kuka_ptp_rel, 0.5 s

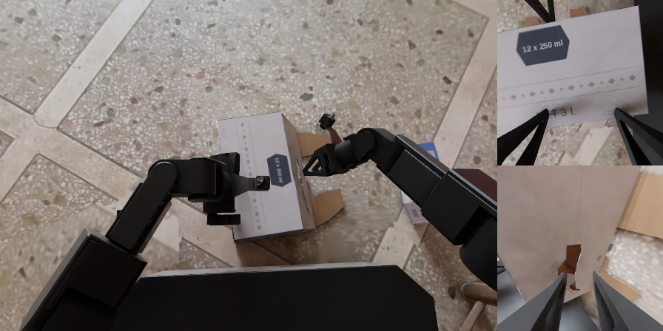R joints -39 23 73 -42 -98 20 58, 412 -132 100, -18 64 -75, 20 -72 -66, 39. L joints 23 -19 -38 79 23 -60 -63, 354 59 172, 0 -36 -93, -100 4 -1, 99. Camera 226 64 950, 23 -5 -97, -5 -100 4

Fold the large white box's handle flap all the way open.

R: PTP_REL {A1 0.72, A2 -1.55, A3 1.36, A4 0.13, A5 3.46, A6 -3.01, A7 -3.12}
R: GRIP(40.0)
L: GRIP(100.0)
